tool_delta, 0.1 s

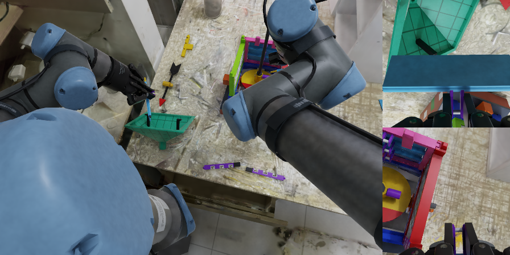R 214 579 434, 31 87 38, 95 -31 -7, 13. L -208 631 396, 44 89 9, -19 -1 98, 13. Camera 885, -12 91 40, 99 13 0

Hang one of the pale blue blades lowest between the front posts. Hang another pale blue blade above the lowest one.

R499489495499504507487 L489497502500494499487
